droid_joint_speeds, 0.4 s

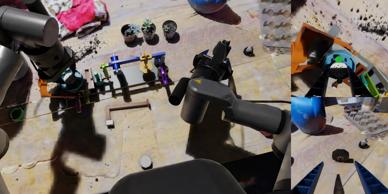R joints -42 -53 54 -109 3 98 8, 484 -338 69, 66 -56 -50, -64 -77 2, 71. L joints -94 42 -79 -50 100 85 22, 500 177 103, -1 -1 -100, 64 -77 0, 39. Camera 144 -7 841, 30 -6 -95, -21 -98 0

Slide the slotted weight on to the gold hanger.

[0.01, 0.06, -0.01, 0.09, 0.03, 0.02, 0.08, 0.29, 0.00, 0.00, 0.00, 0.00, 0.00, 0.00, 0.00, 1.00]
